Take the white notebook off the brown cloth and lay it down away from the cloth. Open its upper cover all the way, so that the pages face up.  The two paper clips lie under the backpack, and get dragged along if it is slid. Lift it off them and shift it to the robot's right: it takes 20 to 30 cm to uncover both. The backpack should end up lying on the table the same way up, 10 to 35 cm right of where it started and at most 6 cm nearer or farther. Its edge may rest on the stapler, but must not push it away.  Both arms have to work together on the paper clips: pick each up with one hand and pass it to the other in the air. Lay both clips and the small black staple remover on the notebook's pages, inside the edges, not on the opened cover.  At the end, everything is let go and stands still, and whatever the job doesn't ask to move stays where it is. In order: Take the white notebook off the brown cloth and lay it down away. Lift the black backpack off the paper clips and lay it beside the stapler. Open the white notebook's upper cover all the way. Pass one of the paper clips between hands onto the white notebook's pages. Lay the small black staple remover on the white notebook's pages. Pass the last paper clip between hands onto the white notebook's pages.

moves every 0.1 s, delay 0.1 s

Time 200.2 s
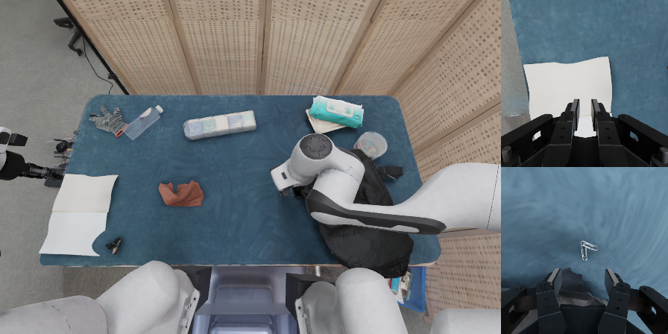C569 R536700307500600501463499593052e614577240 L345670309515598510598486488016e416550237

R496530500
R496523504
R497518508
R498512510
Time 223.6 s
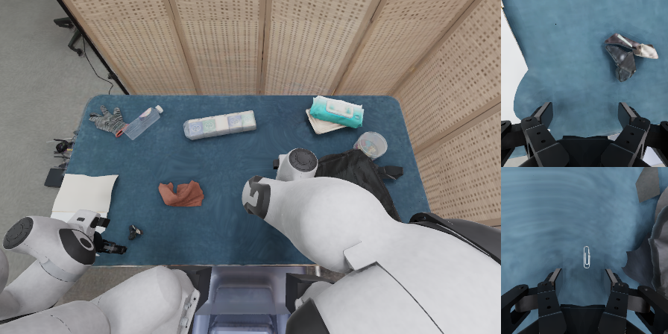C569 R528708302497600499600503499050e532555236 L380710257508600494597491479078e417548230

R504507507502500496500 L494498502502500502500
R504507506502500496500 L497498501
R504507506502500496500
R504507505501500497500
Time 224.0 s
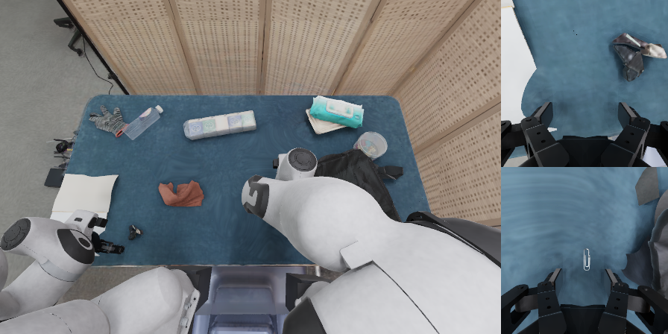C569 R528709302498600500600502499050e531555236 L377710258506600495598493479078e416549231

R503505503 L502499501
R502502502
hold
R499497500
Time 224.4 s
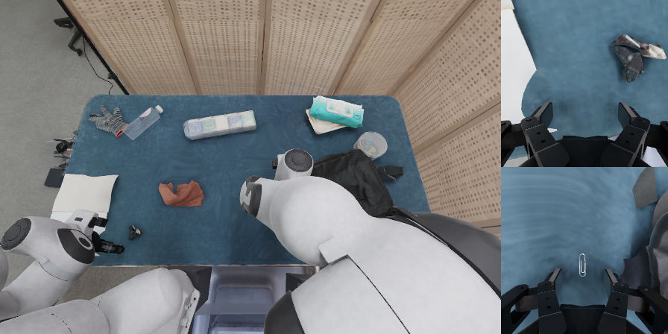C569 R529711303502600500600498499050e527557237 L378710258506600495597493479078e416549231

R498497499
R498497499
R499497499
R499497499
